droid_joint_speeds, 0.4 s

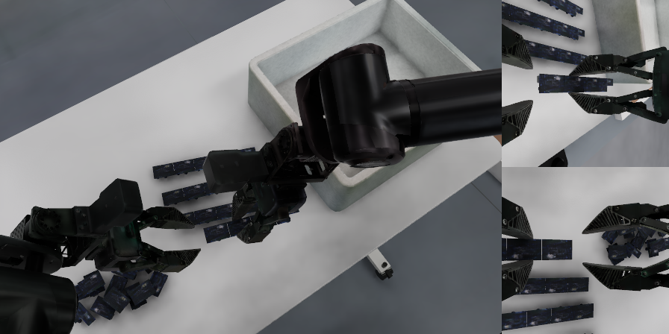R joints -64 -48 76 -115 -51 63 17, 409 -79 87, 12 40 -91, 96 -30 0, 26. L joints -40 27 -46 -81 0 12 -76, 432 1 91, -20 -71 -68, -96 28 0, 41. Camera 172 55 834, 38 -25 -89, -55 -84 0

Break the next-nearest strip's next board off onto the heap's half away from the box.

[0.00, 0.00, 0.00, 0.00, 0.00, 0.00, 0.00, 1.00, 0.00, -0.14, -0.08, 0.02, -0.06, 0.07, 0.08, 0.61]
